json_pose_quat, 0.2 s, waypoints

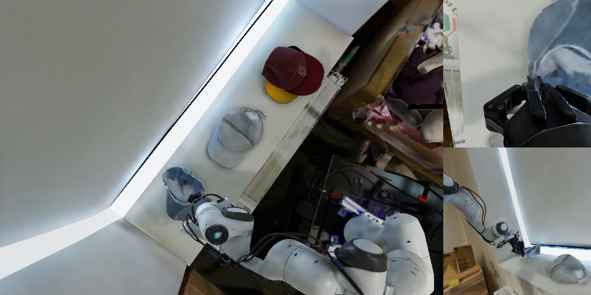R 694 60 76, 26 -18 -95, 95 -9 28, 13. Camera 643 -69 1347, 3 -7 -100, -95 -31 0
{"arm": {"position": [0.694, 0.060, 0.076], "rotation": [0.157, 0.737, 0.656, 0.039], "gripper": 0.013}}

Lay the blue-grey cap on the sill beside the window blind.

{"arm": {"position": [0.677, 0.063, 0.071], "rotation": [0.157, 0.730, 0.663, 0.043], "gripper": 0.000}}
